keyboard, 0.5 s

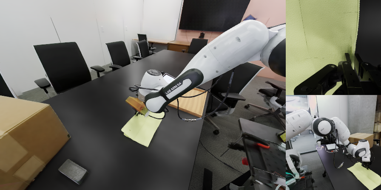R -28 521 516, -25 96 13, -82 -28 50, 8. Camera 574, 1 57 82, 100 -2 0

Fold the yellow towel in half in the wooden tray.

> a3 f12 w2 x8
